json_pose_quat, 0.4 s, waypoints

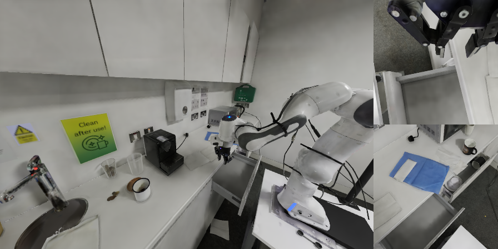R 415 182 119, 7 -21 -98, 97 -22 12, 40. Camera 220 784 605, 61 -71 -35, -76 -65 0
{"arm": {"position": [0.415, 0.182, 0.119], "rotation": [0.104, 0.781, 0.614, -0.035], "gripper": 0.040}}

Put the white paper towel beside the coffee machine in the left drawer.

{"arm": {"position": [0.575, 0.205, 0.092], "rotation": [-0.002, 0.805, 0.593, -0.002], "gripper": 0.041}}
